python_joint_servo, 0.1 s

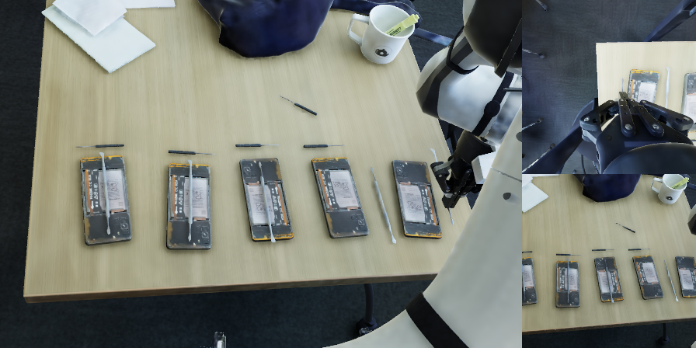R joints -22 45 -12 -111 5 146 -38, 459 -334 30, -18 -1 -98, -2 100 0, 4. Camera -32 211 850, 53 -21 -82, -9 -98 19
arm.servo_j([-0.376, 0.793, -0.215, -1.932, 0.089, 2.554, -0.665])
arm.gripper.move(0.004)

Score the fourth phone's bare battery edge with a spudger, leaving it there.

arm.servo_j([-0.490, 0.548, -0.044, -2.311, 0.230, 2.893, -0.821])
arm.gripper.move(0.000)
